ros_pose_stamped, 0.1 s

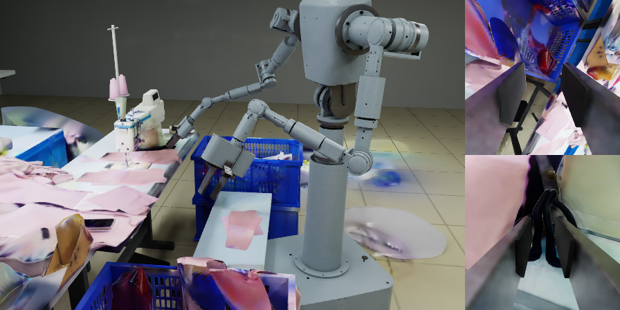R 536 -704 332, 67 -7 -74, -11 -99 0, 25. L 551 298 505, 53 5 -85, 84 9 53, 39. Base. Head -30 52. Camera 822 1525 1088, -26 -90 -34, -96 28 0
right_pose: {position: {x: 0.5359, y: -0.7041, z: 0.3325}, orientation: {x: 0.931, y: -0.051, z: 0.360, w: 0.019}}
right_gripper: {position: 0.0254}
left_pose: {position: {x: 0.5509, y: 0.2975, z: 0.5047}, orientation: {x: 0.641, y: 0.716, z: 0.205, w: 0.186}}
left_gripper: {position: 0.0395}
base: {forward: 0.0000, left: 0.0000, turn_left: 0.000}
head: {pan: -0.522, tilt: 0.907}

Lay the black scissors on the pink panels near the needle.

right_pose: {position: {x: 0.5312, y: -0.6995, z: 0.3350}, orientation: {x: 0.933, y: -0.050, z: 0.356, w: 0.016}}
right_gripper: {position: 0.0000}
left_pose: {position: {x: 0.5509, y: 0.2976, z: 0.5048}, orientation: {x: 0.641, y: 0.716, z: 0.205, w: 0.186}}
left_gripper: {position: 0.0399}
base: {forward: 0.0001, left: -0.0002, turn_left: 0.000}
head: {pan: -0.521, tilt: 0.906}
